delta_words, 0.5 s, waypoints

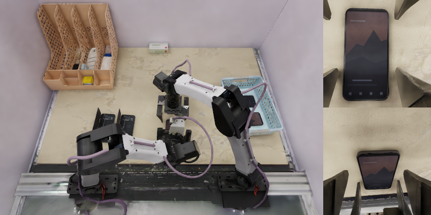R 56 821 389, 5 100 -2, 100 -5 -7, 88. L 55 837 300, 5 60 79, 100 0 -6, 88. Camera 859, 0 88 48, 100 -1 0

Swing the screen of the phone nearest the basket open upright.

R right 4 down 3 near 1 tipaway 0 L left 14 down 27 near 15 tipnear 6 cw 2 tipleft 5 open 1
